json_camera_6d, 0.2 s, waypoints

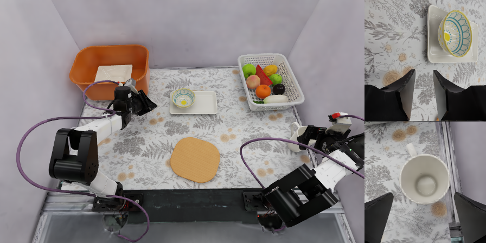R 521 70 779, 8 -44 89, 99 9 -5, 91. L -143 -74 917, 40 -37 84, 79 -32 -52, 28. Camera 852, -2 -52 -86
{"right": {"position": [0.521, 0.070, 0.779], "rotation": [0.055, -0.893, -0.446, 0.995, 0.086, -0.051], "gripper": 0.091}, "left": {"position": [-0.143, -0.074, 0.917], "rotation": [-0.460, -0.872, -0.170, 0.794, -0.317, -0.519], "gripper": 0.028}}

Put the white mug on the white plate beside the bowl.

{"right": {"position": [0.526, 0.069, 0.809], "rotation": [0.063, -0.892, -0.447, 0.992, 0.105, -0.071], "gripper": 0.091}, "left": {"position": [-0.143, -0.074, 0.918], "rotation": [-0.460, -0.872, -0.169, 0.794, -0.318, -0.519], "gripper": 0.029}}
